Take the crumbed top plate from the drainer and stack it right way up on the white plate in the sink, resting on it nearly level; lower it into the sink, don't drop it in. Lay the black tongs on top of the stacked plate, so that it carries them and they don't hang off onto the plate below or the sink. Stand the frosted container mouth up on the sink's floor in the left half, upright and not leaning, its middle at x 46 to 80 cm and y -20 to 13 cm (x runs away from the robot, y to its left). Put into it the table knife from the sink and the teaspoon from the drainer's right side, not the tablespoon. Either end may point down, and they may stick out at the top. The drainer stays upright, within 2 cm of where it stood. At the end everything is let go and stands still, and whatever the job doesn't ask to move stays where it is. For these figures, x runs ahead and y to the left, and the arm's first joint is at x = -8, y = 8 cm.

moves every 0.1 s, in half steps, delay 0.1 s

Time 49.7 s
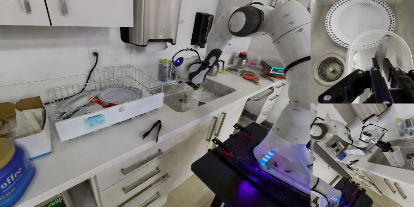C531 R590625523557570544562499421019e597501418

R500498500500500500509
hold
hold
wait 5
R491456491
R480414484
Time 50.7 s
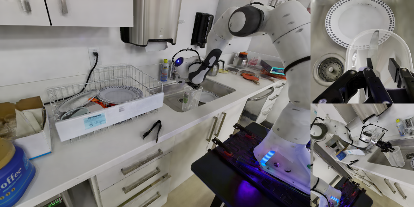C531 R590625523557570544562500421032e597500417

R469380473500504502500
R466362459498508504500
R452388438498536518500
R443422423499560532500
R430458414500582544500
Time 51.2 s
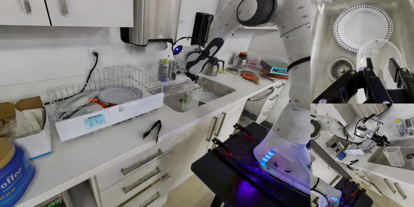C531 R583606521556572542554507416032e599491411

R420482417503596552500
R413492424505604556500
R409496428505606558500
R409494430505608558500
R409490428505608558500
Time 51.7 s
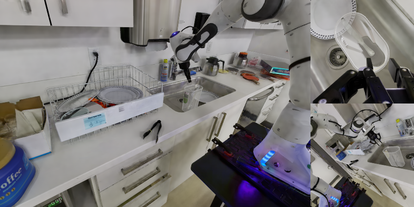C531 R568602506544589515493520402032e599487408

R411486428503608558500
R409486426504608560500
R411494426497608555500
R419500425488608549500
R425512429474606541506
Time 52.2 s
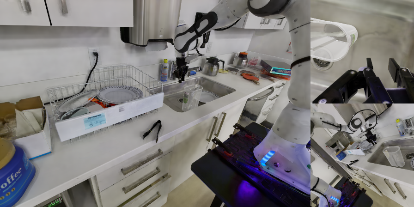C531 R551601495513599498427509432032e602484406

R428520436461606536506
R429530446447602531510
R429538452436600528505
R426544459428598527509
R420548465426598529500
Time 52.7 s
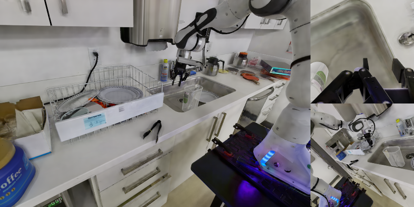C531 R540605483484595475402481494044e604485408

R417546468424598529508
R415544468425598531505
R415538468425596531509
R417534468425596531505
R419534469427598531509
